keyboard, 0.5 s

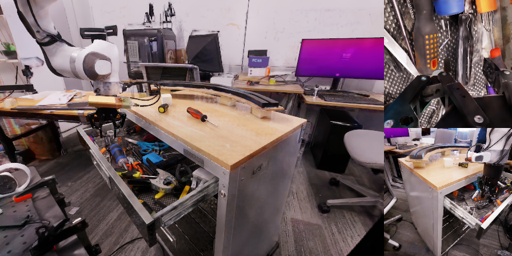R -339 332 686, -12 99 -6, -90 -14 -41, 42. Camera 263, 0 40 91, 100 0 0

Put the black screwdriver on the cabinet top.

> a3 f13 s1 x1
